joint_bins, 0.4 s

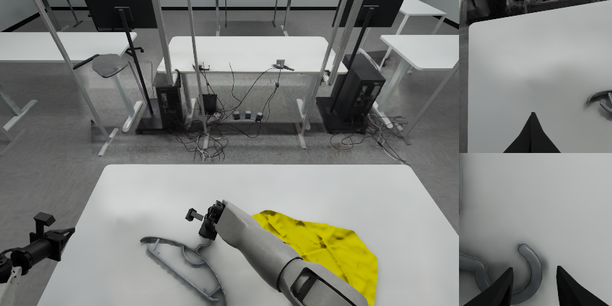R joints -30 5 49 41 20 -34 40, 567 160 27, 9 34 -94, 95 -30 -1, 39. L joints -22 36 22 -87 20 19 36, 480 580 223, 79 -21 -58, -25 -97 0, 0. Torso joints -119. Base. Camera 159 62 940, 68 0 -73, 0 -100 0

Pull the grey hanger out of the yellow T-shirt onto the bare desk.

139 103 126 193 124 111 145 112 128 128 128 128 128 128 128 0 128 128 128 128
